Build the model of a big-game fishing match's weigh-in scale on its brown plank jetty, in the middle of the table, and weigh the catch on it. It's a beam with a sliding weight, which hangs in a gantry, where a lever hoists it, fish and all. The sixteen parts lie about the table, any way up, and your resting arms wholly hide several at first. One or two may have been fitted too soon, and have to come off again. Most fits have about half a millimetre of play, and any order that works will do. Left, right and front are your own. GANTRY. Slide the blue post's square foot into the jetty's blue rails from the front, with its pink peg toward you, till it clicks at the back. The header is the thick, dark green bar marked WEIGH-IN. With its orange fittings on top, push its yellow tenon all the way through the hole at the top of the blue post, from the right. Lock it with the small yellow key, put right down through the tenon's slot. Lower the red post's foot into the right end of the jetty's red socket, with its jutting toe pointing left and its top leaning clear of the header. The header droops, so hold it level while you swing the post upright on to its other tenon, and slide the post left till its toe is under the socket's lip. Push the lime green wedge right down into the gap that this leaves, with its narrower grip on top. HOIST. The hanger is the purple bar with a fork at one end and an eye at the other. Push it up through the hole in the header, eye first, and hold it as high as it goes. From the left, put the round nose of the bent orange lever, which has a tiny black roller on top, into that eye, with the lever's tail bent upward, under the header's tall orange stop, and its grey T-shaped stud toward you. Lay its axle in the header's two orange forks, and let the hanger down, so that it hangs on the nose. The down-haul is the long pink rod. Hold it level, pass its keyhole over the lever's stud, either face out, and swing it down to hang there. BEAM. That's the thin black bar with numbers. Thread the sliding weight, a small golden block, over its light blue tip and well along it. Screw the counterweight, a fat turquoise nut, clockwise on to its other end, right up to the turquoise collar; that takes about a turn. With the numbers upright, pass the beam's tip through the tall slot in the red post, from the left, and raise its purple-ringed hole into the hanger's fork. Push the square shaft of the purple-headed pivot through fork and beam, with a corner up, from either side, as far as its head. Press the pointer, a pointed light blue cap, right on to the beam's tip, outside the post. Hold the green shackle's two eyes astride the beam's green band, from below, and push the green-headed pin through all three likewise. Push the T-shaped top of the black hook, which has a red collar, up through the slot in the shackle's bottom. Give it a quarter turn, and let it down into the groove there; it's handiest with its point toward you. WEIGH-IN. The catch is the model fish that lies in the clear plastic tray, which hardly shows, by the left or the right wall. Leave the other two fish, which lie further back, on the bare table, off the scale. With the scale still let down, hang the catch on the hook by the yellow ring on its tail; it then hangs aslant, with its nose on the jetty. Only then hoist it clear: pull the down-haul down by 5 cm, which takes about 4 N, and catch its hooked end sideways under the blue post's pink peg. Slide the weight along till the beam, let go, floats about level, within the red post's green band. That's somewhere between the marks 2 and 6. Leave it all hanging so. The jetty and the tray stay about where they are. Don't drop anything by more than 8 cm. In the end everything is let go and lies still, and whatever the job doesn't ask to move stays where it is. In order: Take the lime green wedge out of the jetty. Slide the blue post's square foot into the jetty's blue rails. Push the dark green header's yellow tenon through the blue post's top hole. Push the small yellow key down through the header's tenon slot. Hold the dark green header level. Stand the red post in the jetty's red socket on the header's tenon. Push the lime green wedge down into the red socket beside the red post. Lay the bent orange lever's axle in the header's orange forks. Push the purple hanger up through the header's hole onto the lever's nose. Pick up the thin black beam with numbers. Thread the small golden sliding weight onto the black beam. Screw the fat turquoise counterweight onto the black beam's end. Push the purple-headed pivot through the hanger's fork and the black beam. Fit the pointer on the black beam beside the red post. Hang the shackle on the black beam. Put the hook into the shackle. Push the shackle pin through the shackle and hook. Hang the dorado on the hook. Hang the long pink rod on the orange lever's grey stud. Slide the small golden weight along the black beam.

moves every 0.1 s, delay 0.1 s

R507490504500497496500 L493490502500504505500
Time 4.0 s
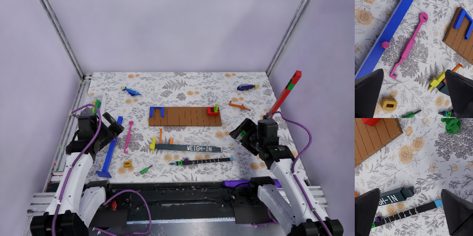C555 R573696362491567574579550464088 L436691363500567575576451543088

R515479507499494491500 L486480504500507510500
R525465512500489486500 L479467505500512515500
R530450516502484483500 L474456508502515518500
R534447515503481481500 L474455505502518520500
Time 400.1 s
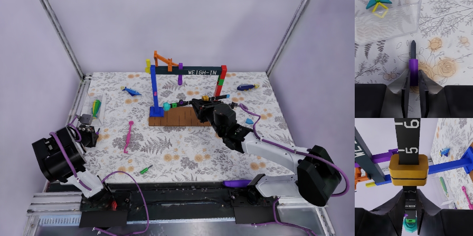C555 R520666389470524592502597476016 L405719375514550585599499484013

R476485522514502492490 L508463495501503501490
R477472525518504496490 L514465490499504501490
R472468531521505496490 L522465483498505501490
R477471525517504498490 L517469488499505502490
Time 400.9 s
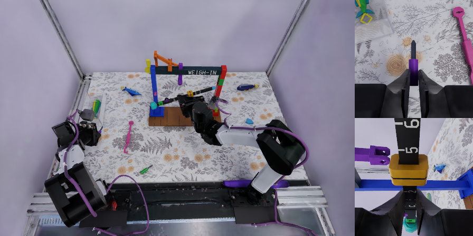C555 R505672402477511597519598493016 L415700368519553583598499479013

R490480515512503503490 L518469485499505502490
R499471508510502505490 L518471483498505502490
R502466506510502506490 L521466480497506502490
R502470506508501506490 L516469486500505503490
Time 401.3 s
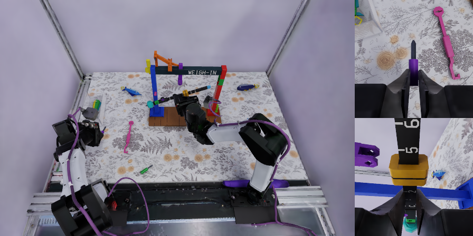C555 R502673405479506598521598498016 L422692363522555581597499474013

R502475505507501505490 L517469484499505502490
R501478505506501505490 L517473483498504502490
R500479504505501504490 L518470483498504502490
R501481504504501504490 L517469486500504502490
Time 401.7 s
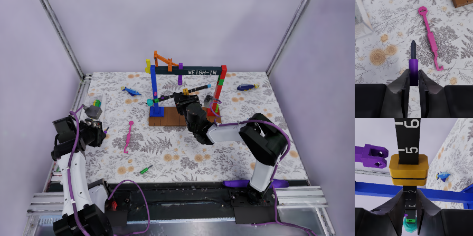C555 R502672405479504598520598500016 L428684358526557578595500469013

R501482504504501504490 L511478490
R500483503504500503490 L508483492499501500490
R500486502503500503490 L506484494
R501490501 L506481495501501501490
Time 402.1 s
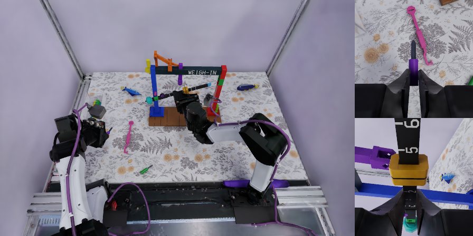C555 R502669406479501598518598503016 L431680354528560575594499467013

R501494501 L506479497503502501490
R501497500 L504481498503501501490
R501497500 L504482499503501501490
R500497499 L504482500503501501490
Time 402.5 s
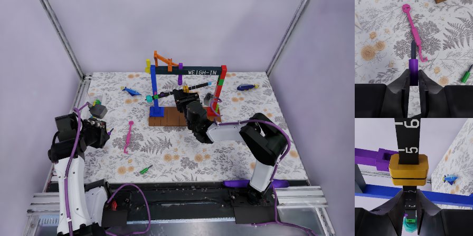C555 R502668406480500598517598503016 L433677352529561574594498465013

R500497499 L504482500504501501490
R500497499 L503482501504500501490
R500497499 L501485502504500501490
R500498499 L500486503504500501490
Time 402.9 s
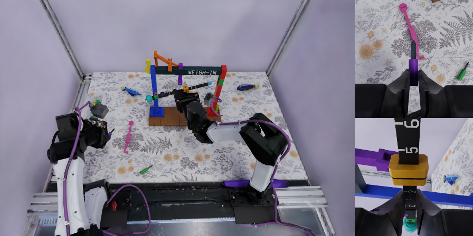C555 R502668406480500598517598503016 L435675351529561573593498464013

L499487505505500501490
L498487505505500501490
L499487506505500501490
L499487506505500501490
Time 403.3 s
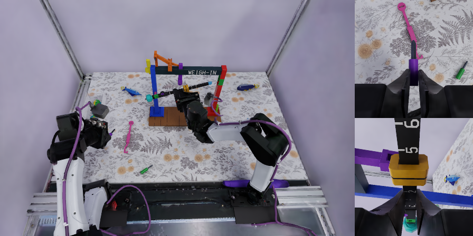C555 R502667406480500598517599504016 L435675351530561573593498464013

L499488505505500501490
L499492504504500501490
L499496504
L499497504
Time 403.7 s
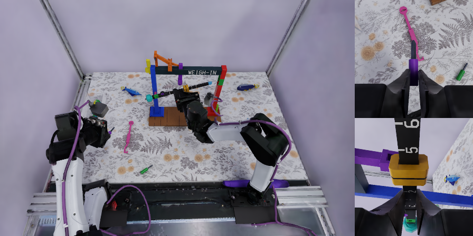C555 R502667406480500598517599504016 L435673351529560575593500464013

L499497503
L500498502
L500498501
hold
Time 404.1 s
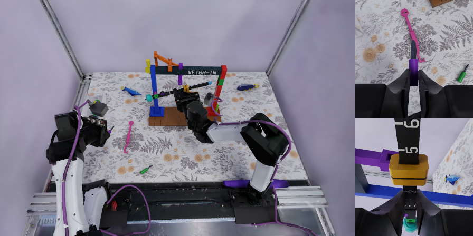C555 R502667406480500598517599504016 L435672352529559576593501464013

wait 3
R502501500
R504500501
R506500501
R507499501
R507500500
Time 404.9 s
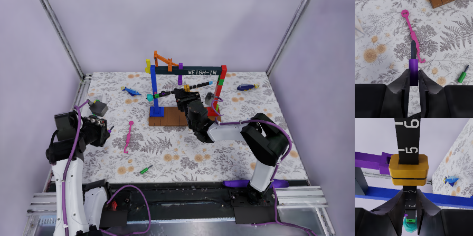C555 R504666407481500598516599504016 L435672352529559576593501464013

R506501499
R506504498
R507506498
R505508497
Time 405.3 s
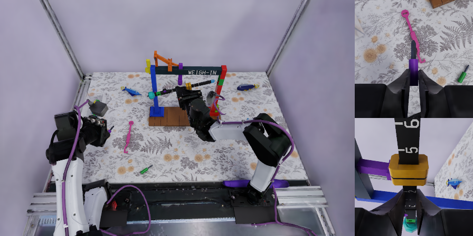C555 R505664408481498598515599505016 L435672352529559576593501464013

R504510497
R502512496498499498490
R501513496497499498490
R502513496497499498490
R502512496498499498490
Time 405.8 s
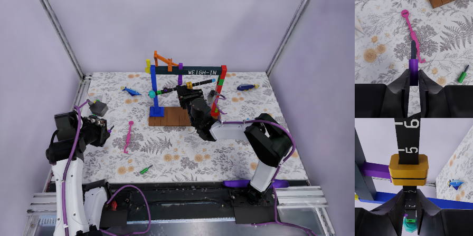C555 R506664408481498598515599505016 L435672352529559576593501464013

R501511496
R501506498
hold
hold
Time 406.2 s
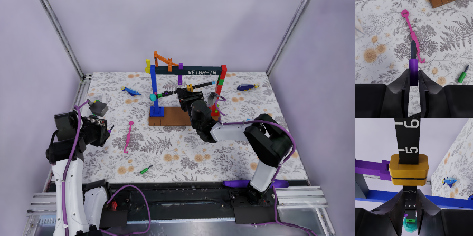C555 R506667407480501598517599503016 L435672352529559576593501464013

hold
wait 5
R505499501
R510499501501500498490
R515500502
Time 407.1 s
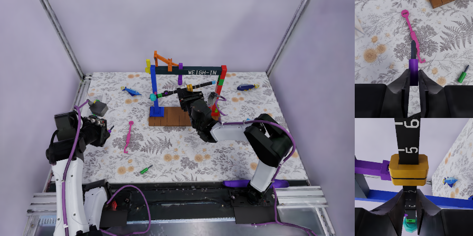C555 R507667408480500598517599503016 L435672352529559576593501464013

R517499502501500497490
R516498501501499497490
R515498501501499497490
R515499501501499497490
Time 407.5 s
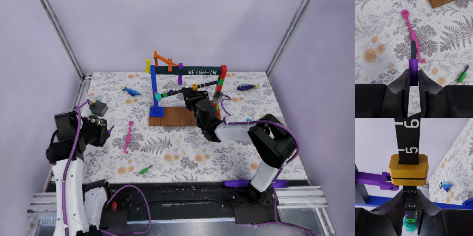C555 R513667409481500598519598503016 L435672352529559576593501464013

R515500501501499497490
R513501503500501497490
R510501504500502497490
R505500503500502498490
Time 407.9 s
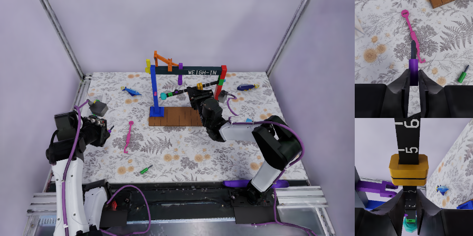C555 R518667410483500598521598504016 L435672352529559576593501464013

R503501504500503498490
R504501506500505498490
R504500507500506498490
R505500510500508498490
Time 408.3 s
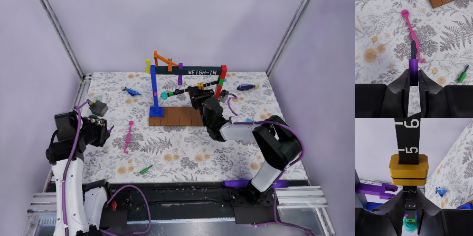C555 R519667410484500599523597504016 L435672352529559576593501464013

R506500512500509498490
R505500513500509498490
R502500512500507498490
R499503510499505498490
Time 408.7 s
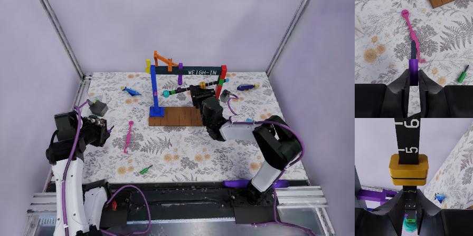C555 R521665412490499600523597503016 L435672352529559576593501464013

R498505508499504498490
R498505508499503498490
R497505508499503499490
R497505506
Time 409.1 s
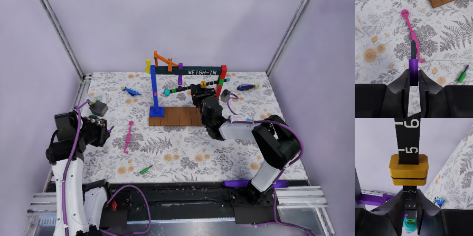C555 R522666413493499600524597503016 L435672352529559576593501464013

R498503503
hold
R498499499
R497500499
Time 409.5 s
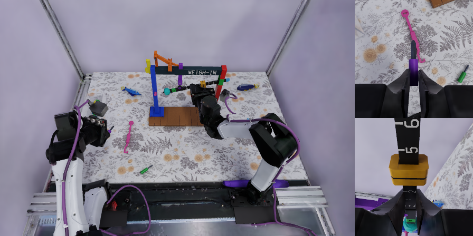C555 R522667414495499600525597502016 L435672352529559576593501464013

R497500499
R498501499
hold
hold
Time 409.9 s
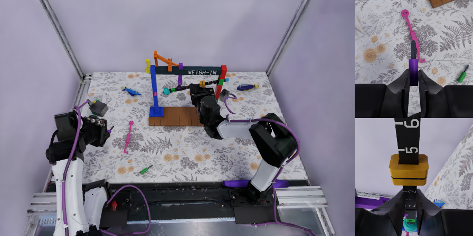C555 R521666414494499600524597502016 L435672352529559576593501464013

hold
L511499506499498493490
L522497511498497486490
L532495517498495479490
L534493522498491476490
L534495525496488474490
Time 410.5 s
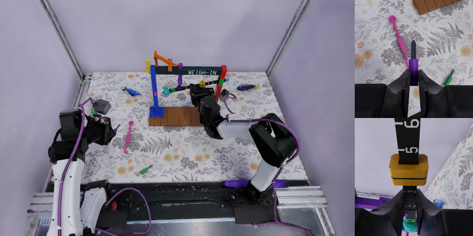C555 R521667414494499600525597502016 L444669354538554575592487463012

L534498527495487473490
L534499527495487472490
L533497529495486472490
L533495529496486472490
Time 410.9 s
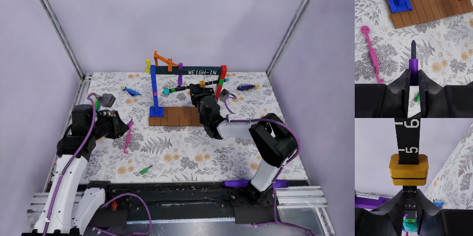C555 R521667414494500600525597502016 L456669359547548574587462470013

L533493530497486472490
L534492530497486471490
L534492530498486471490
L534489531499486471490
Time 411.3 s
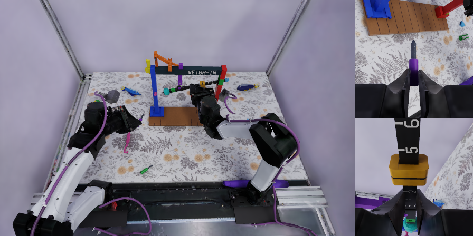C555 R521667414494500600525597502016 L467669366552541575577439480012

L534487531499486471490
L534487531499486470490
L533486531499486470490
L532486530500486470490
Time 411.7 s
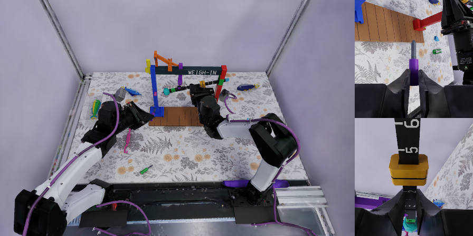C555 R521667414494500600525597502016 L480668372555531577560421489013

L532484530500486470490
L532483529501486469490
L531482529501486469490
L530481528500486468490
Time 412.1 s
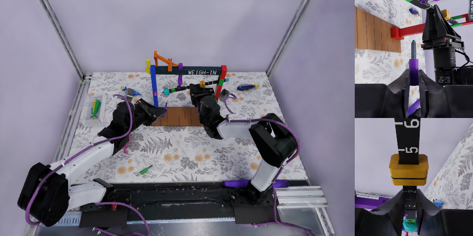C555 R521667414494500600525597502016 L492667379555521581540408497013

L527481527500486469490
L516479521502488475490
L513475521503488477490
L511471520505489478490
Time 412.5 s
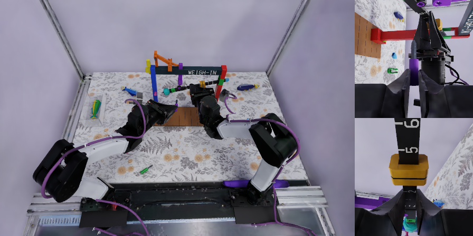C555 R521667414494500600525597502016 L502668384553515584521402504013

L512472521505490479490
L510478517504491482490
L504480516504493486490
L499479516504494489490
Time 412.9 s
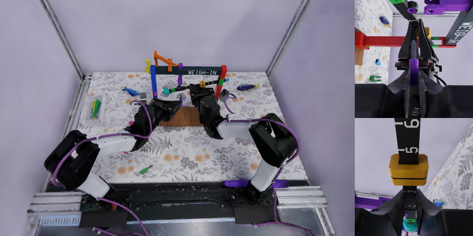C555 R521667414494500600525597502016 L506666388549508587508400505013

L497481517505495492490
L496485516504495494490
L494489517503495495490
L493491517503495496490
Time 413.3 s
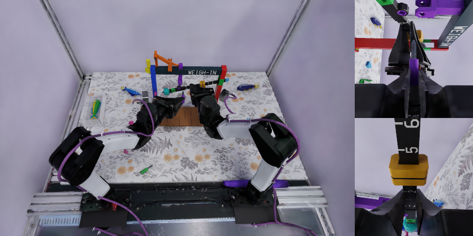C555 R521667414494500600525597502016 L508664391549505587503400504013

L493490516503496496490
L494491513503496496490
L494491509503497496490
L494491507503497497490
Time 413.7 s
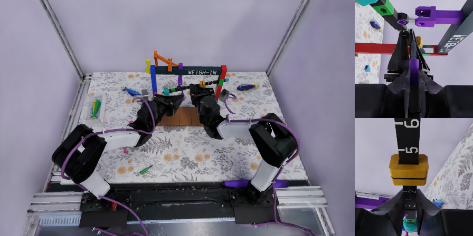C555 R521667414494500600525597502016 L507663393547505588502400504013

L494491507504497497490
L494491507504497497490
L494491507504497497490
L495493506503497497490
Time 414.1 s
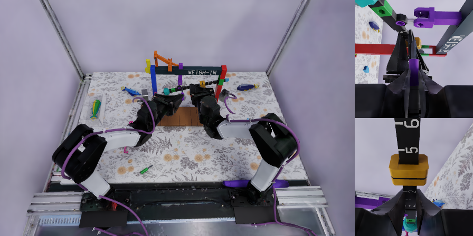C555 R521667414494500600525597502016 L507663394547503588501400503013

L497494504502498498490
L498496501
L499499501
hold
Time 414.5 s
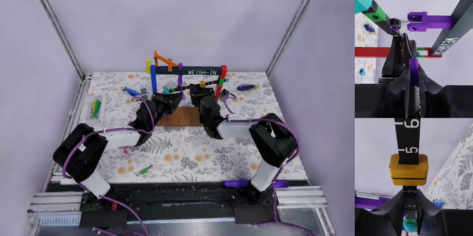C555 R521667414494500600525597502016 L506661394546500589500400500013

hold
hold
hold
hold
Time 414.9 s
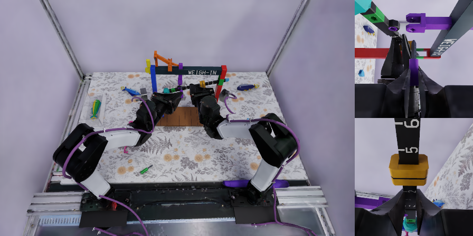C555 R521667414494500600524597502016 L506661395546500589499400500013

R501499501499501501490
R502498502499501502490
R502496503498502503490
R502494504498503505490
R503492504499503504490
R503489503501503504490
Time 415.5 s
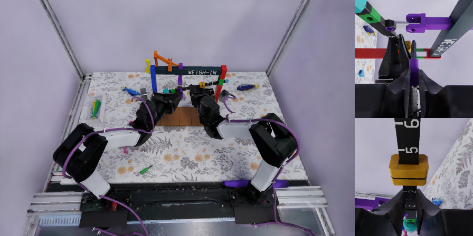C555 R521668414495503600523597498016 L506661395546500589499400500013

R503489502502503502490
R503489502502503502490
R503489502502502502490
R502489502502502502490
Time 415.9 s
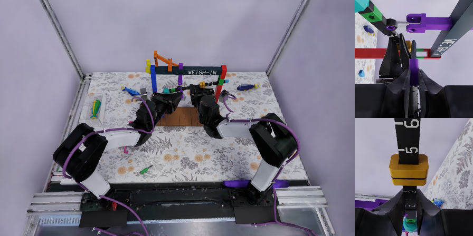C555 R522668415495503600522598498016 L506661395546500589499400500013

R502490502
R502491501
R501494500
R501496500
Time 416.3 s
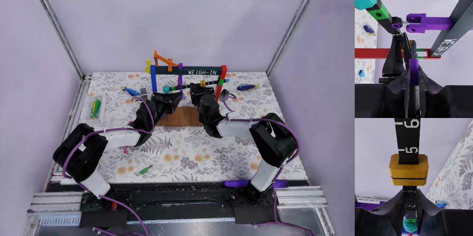C555 R522666415497502600521598499016 L506661395546500589499400500013

R500497500
R500497499
R500497499
R500497499
R500498499
R500498499
R500498499
hold
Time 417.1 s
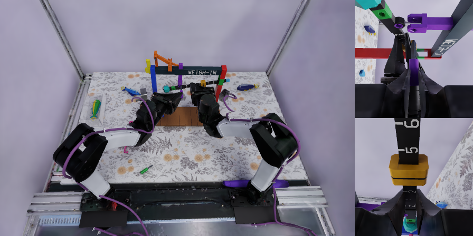C555 R522666415497501600520598499016 L506661395546500589499400501013

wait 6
R500501500
R500500501500500501490
R501500501
R501499501500500502490
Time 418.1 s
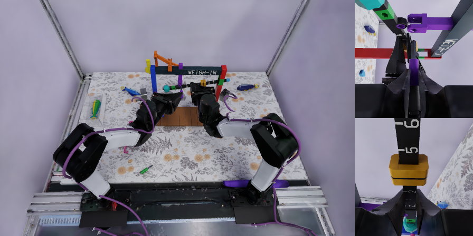C555 R522665415497501600520598499016 L506661395546500589499400501013

R501498501
R502498501500500503490
R502497501500500504490
R502496501500500504490
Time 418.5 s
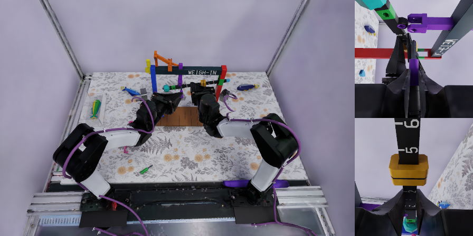C555 R522665415497501600518598499016 L506661395546500589499400501013

R501494501500500505490
R501494501500500505490
R501493502500500506490
R501492502501500506490
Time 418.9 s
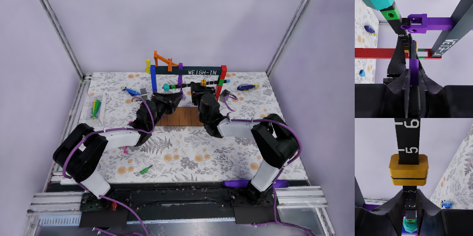C555 R522665415497502600514599499016 L506661395546500589499400501013

R501493502501500505490
R501493502501500503490
R501494502
R501494502
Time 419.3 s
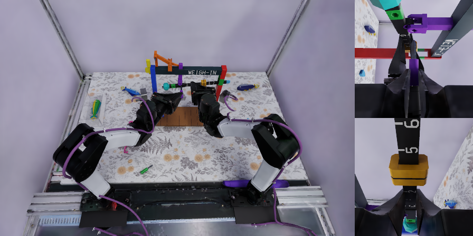C555 R522664415497502600511599498016 L506661395546500589499400501013

R501494502
R500495501
R500497501
hold
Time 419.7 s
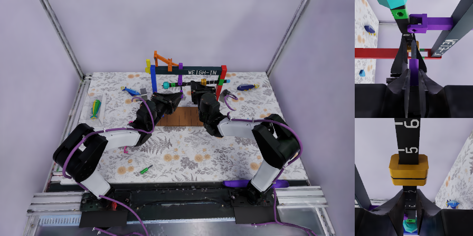C555 R522663415497501600510600499016 L506661395546500589499400501013

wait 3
L499500503
L498500506500498500490
L498500506
L497499508
